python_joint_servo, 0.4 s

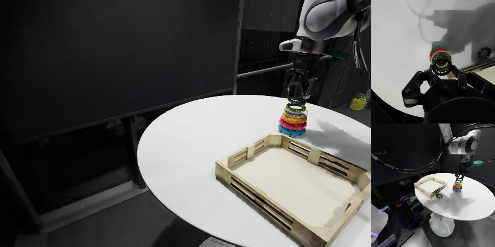R joints -25 39 16 -89 -13 126 -74, 694 -139 138, 1 0 -100, -94 33 -1, 63. Camera 280 560 436, 77 -42 -47, -50 -86 -5
arm.servo_j([-0.432, 0.684, 0.285, -1.547, -0.233, 2.195, -1.286])
arm.gripper.move(0.063)

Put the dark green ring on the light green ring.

arm.servo_j([-0.437, 0.678, 0.290, -1.547, -0.226, 2.182, -1.310])
arm.gripper.move(0.023)
